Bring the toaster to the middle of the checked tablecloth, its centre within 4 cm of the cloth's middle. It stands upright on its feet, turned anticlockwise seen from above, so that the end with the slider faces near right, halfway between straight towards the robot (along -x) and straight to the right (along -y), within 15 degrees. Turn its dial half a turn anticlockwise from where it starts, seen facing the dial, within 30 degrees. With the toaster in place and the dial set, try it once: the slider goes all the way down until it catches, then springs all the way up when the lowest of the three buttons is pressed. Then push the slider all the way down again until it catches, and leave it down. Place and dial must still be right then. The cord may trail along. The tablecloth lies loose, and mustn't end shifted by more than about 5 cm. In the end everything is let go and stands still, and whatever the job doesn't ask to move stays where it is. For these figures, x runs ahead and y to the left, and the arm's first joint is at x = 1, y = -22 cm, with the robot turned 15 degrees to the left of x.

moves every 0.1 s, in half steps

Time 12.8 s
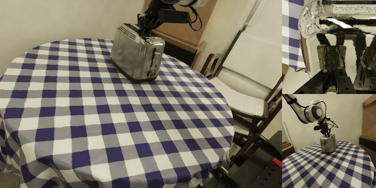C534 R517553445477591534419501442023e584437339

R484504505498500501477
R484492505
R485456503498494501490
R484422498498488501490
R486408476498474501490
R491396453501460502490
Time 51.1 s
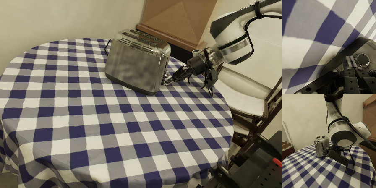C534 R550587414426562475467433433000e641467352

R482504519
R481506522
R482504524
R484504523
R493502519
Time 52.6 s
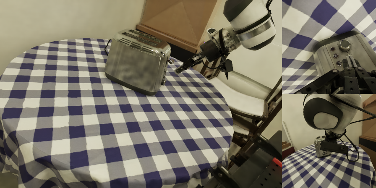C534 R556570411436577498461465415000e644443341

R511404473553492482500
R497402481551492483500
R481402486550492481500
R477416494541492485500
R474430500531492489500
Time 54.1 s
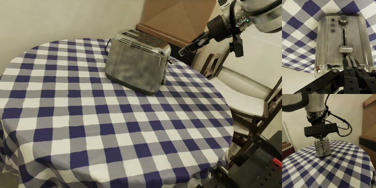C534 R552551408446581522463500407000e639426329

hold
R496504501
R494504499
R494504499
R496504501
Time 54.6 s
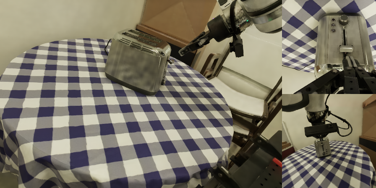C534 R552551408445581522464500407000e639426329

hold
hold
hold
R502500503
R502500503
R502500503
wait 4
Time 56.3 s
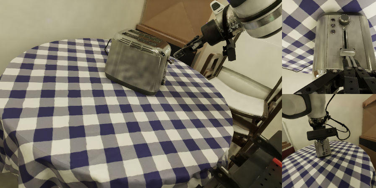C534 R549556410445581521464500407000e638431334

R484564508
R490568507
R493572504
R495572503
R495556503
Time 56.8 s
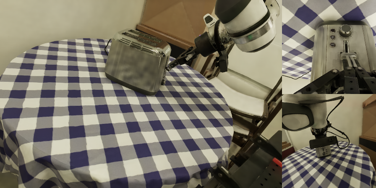C534 R548566410445580522463500407000e637438341

R495552503
R495548503
R496546501
R497548499
R497548499
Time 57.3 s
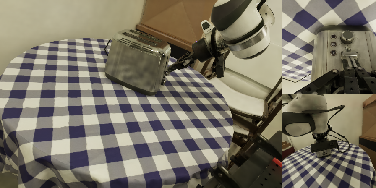C534 R548571411444580522463500407000e638443344

R497548499
R499540498
R499538498
R499538498
R499538498
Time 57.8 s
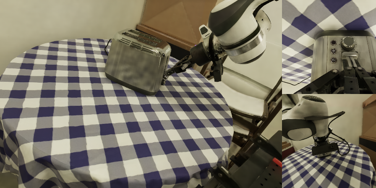C534 R547574411444580522463500407000e638446345

R498538497
R498538497
R499538496
R499538496
R501538494
R501538494
R500538493
R500538493
R500536493
R503524493
R504512492
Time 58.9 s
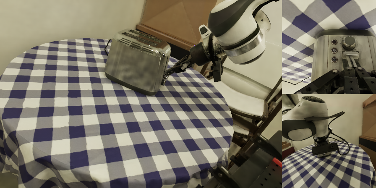C534 R547574411444580523463501407000e639446345

R517480486497498495514
R531448482497500495508
R546430475497500495521
R562420464495498496513
R564426455494498494530
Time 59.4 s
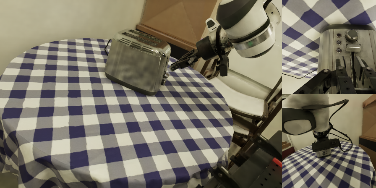C534 R552567412443579524463502407023e642441341

R557436453494498494520
R549446451493498493534
R540452452493498493527
R538454456494498494535
R537454459494498494525
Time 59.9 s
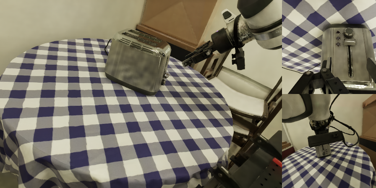C534 R559557409443579524463502407066e648434332

R536460460494498494527
R534464461493498493517
R525476465493498493508
R516486470493498493500
R508494473493498493500
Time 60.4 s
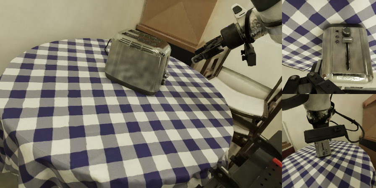C534 R564553407443579524463501407088e651430325

R505496475493500493500
R505496478494500494500
R505496478496500493500
R505496482496500493500
R507496488497500495500
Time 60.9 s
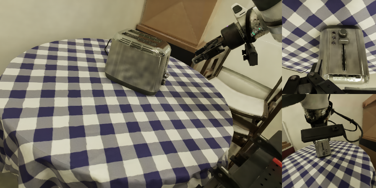C534 R563552404444580522464500407088e650428324

R506496494
R504498499
hold
hold
R497502502
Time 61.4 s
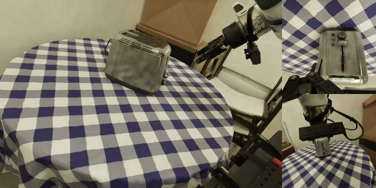C534 R565552404446581521463500407088e648426323

R495500503
R495500503
R495500503
R495500503
R495500503
R495500503
R495500503
R498500504
R498500504
R499498506
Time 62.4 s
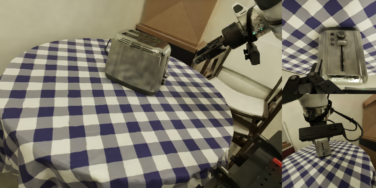C534 R564552403445581521463499407088e649426323

R501498504
hold
hold
hold
hold
hold
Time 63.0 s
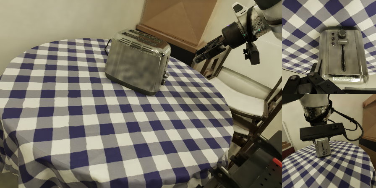C534 R564552404445581521463500407088e649427324

hold
hold
hold
hold
hold
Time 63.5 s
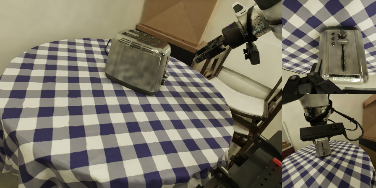C534 R564552404445581521464500407088e649427324

hold
hold
hold
hold
hold
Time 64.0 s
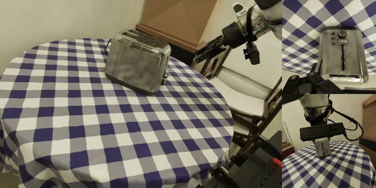C534 R564552404445581521464500407088e649427324

done
